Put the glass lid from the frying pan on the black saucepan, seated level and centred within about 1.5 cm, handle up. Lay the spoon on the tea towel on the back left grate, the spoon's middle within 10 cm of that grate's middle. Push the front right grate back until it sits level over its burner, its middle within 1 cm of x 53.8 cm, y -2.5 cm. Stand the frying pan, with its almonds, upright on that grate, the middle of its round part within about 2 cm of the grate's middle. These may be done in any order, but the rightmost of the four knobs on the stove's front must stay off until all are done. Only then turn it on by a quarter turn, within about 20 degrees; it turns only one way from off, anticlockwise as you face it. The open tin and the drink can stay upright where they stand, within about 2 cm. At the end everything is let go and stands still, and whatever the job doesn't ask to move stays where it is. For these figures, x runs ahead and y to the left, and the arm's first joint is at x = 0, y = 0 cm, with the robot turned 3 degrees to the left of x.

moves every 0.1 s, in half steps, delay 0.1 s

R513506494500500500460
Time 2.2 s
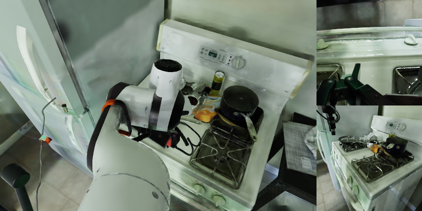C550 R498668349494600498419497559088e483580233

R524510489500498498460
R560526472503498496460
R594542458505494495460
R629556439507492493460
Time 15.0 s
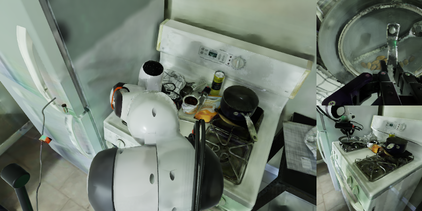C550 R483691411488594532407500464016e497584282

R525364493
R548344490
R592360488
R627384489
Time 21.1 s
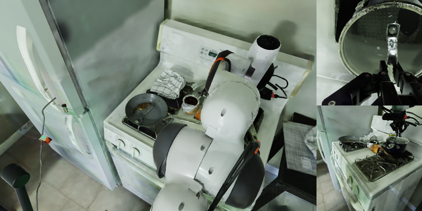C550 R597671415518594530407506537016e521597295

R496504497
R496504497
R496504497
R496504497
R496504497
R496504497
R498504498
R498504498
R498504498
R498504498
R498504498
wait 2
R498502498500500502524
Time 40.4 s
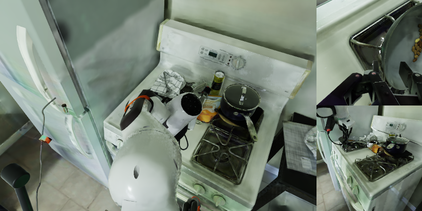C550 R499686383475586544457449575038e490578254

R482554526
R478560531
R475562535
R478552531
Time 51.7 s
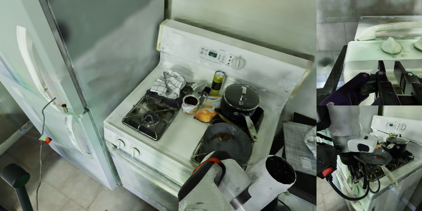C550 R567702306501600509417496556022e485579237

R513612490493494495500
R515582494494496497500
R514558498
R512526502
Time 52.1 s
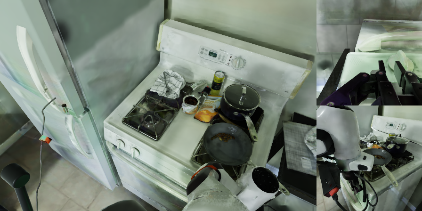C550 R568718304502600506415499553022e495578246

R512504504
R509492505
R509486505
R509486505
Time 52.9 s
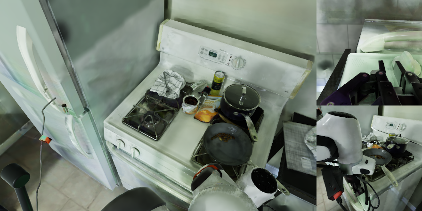C550 R569721305503600506415500553022e499578250

R497496496
R497498496
R495500493
R495502493
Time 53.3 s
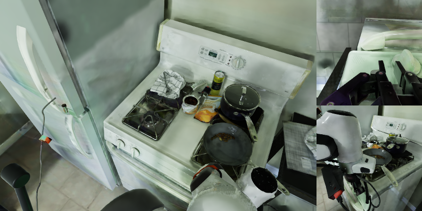C550 R570720305504600506415500552022e498578249

R495502493
R497500496
hold
hold
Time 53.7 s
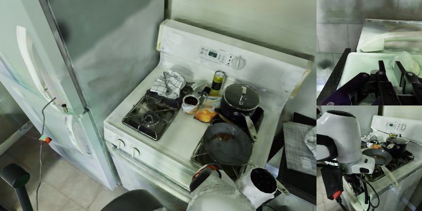C550 R569720305503600506415500552022e498578249

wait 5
R498512500
R496522499
R487526506
R482528514
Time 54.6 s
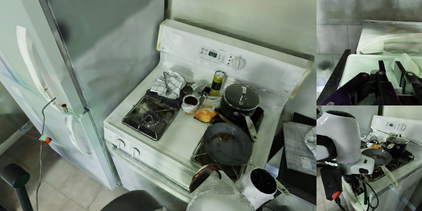C550 R568721304503600505415500552022e498578249

R477522523
R474518529
R471512532
R469510534
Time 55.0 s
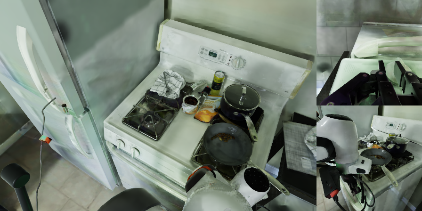C550 R564723305502600504415500552022e498578250

R469508534
R467508534504502497500
R474510529506502497500
R483514522506502497500
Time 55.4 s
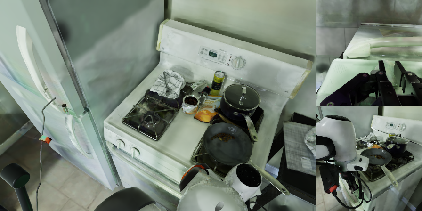C550 R560724308503600503415501552022e497578250

R492514517506502499500
R496516514
R498514514
R498514514
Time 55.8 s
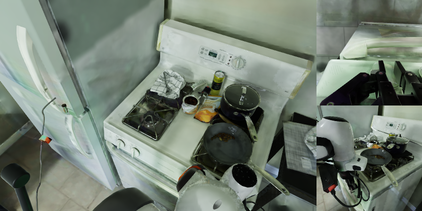C550 R559725308503600504415501552022e497578251

R498512514
R500512514
R500510516
R500510516
R502508516
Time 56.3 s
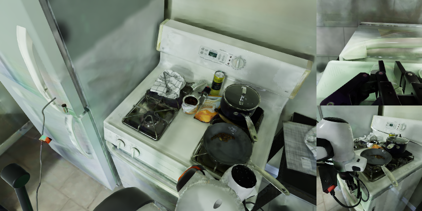C550 R559725308503600504415500553022e497578251

R504506513
R503504506
R504502503
R504490503
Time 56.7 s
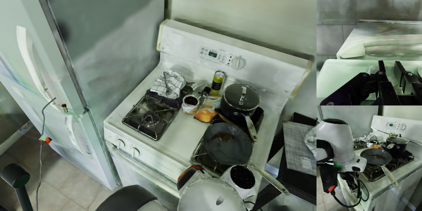C550 R558726310504600506416500554022e499578252

R506478503
R507450505
R506424503
R507394495498498500540
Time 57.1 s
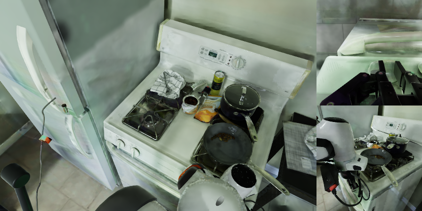C550 R560724311504600507416500554022e497578250

R508372489498498500540
R509370481498498500540
R510374473496498497540
R508402469496498497540
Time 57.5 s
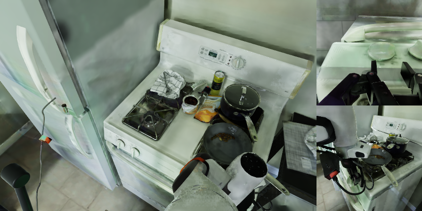C550 R561709313503600508415498553048e489578241

R507428467494498497535
R505458466492498499526
R505476466492498499517
R506486469492498499508
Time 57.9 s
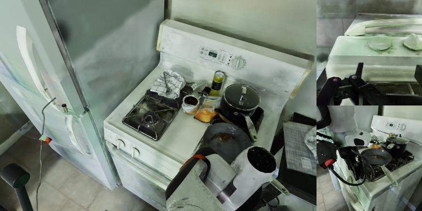C550 R561700313503599510415498553084e482580235

R506488469492498499500
R506488469492498499500
R506488471492498499500
R505488476492498499500
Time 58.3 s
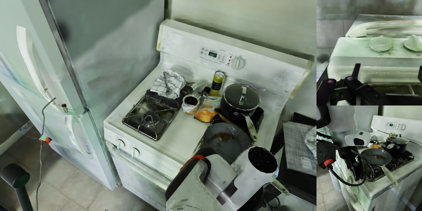C550 R561699312503600509415498553088e482580234

R502490484
R501494494
hold
hold
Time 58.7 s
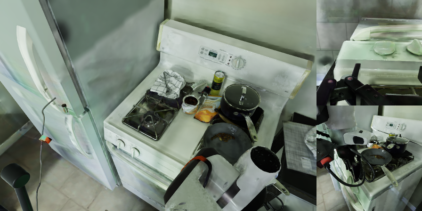C550 R562698309503600506415500553088e480581234

hold
hold
hold
hold
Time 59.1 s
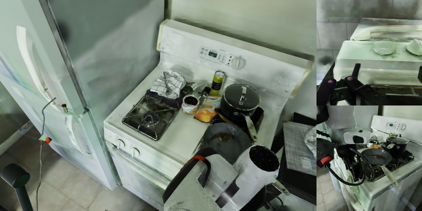C550 R562698309504600506415500552088e480581234

hold
hold
hold
hold
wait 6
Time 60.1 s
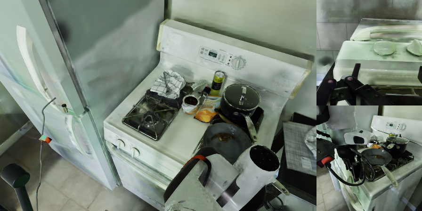C550 R562698309503600505415500552088e480581234

done
